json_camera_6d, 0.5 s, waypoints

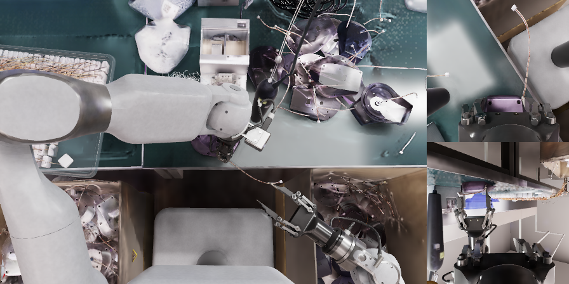R 126 124 821, -81 -57 12, -59 79 -17, 49. L 56 18 950, 10 27 96, -51 84 -19, 65. Camera 951, 0 -22 -98
{"right": {"position": [0.126, 0.124, 0.821], "rotation": [0.000, 0.212, 0.977, -0.588, 0.790, -0.172], "gripper": 0.049}, "left": {"position": [0.056, 0.018, 0.950], "rotation": [0.852, 0.472, -0.227, -0.514, 0.838, -0.185], "gripper": 0.065}}

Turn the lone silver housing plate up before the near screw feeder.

{"right": {"position": [0.127, 0.123, 0.822], "rotation": [0.001, 0.216, 0.976, -0.584, 0.792, -0.175], "gripper": 0.050}, "left": {"position": [0.056, 0.017, 0.952], "rotation": [0.857, 0.466, -0.219, -0.505, 0.844, -0.179], "gripper": 0.084}}
